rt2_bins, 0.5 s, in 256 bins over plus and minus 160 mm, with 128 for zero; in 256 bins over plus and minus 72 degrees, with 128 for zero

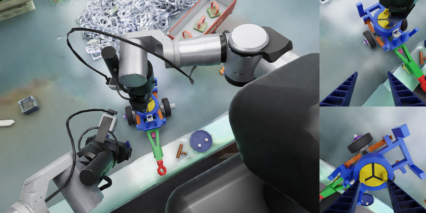R 389 41 123, -1 0 -100, 70 -71 -1, 54. L 312 185 153, 40 -41 -82, -71 -71 0, 65. Camera 92 151 918, 31 -17 -94, -48 -88 0

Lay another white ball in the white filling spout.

0 128 128 128 128 128 128 85 128 128 128 128 128 128 95
